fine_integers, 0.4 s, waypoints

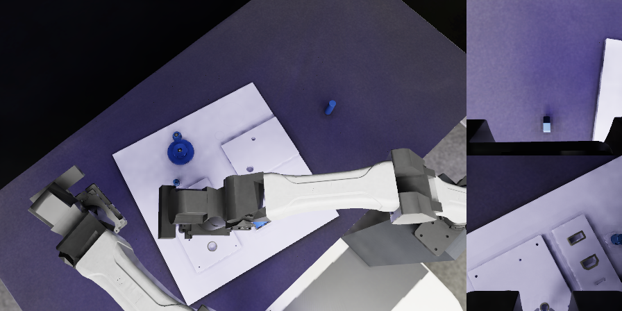R 345 153 53, 26 30 -92, 76 -65 0, 9. L 488 321 64, 45 -2 -89, -4 -100 0, 37. Camera 236 198 880, 22 -20 -95, -68 -73 0
34493,15308,5325,-26536,-12123,-5557,903,48773,32107,6370,30433,-665,7227,3717

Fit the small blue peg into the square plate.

34418,15189,3964,-26664,-12175,-5282,0,48773,32109,6369,30434,-675,7227,3706
